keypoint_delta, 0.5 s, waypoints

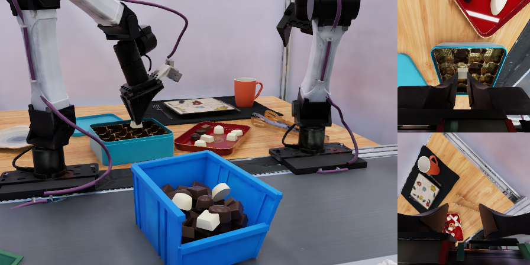R 303 96 1242, 21 74 64, 83 21 -52, 84. L -159 272 1048, 30 95 13, 43 -1 -90, 24. Camera 354, 0 29 96, 100 0 0

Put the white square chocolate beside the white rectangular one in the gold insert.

R500500500500500500500500500 L493501500502497515511496495
